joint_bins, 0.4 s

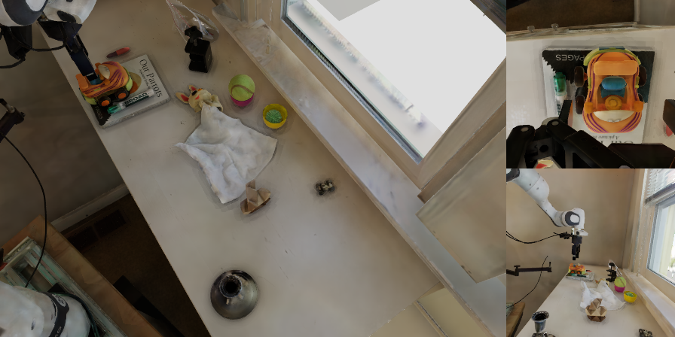R joints 17 -1 17 -121 -1 121 56, 450 299 114, 1 -1 -100, 36 93 -1, 87. Camera 234 -392 812, 33 30 -90, 65 -76 -1

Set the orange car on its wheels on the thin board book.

130 100 124 118 134 111 123 255
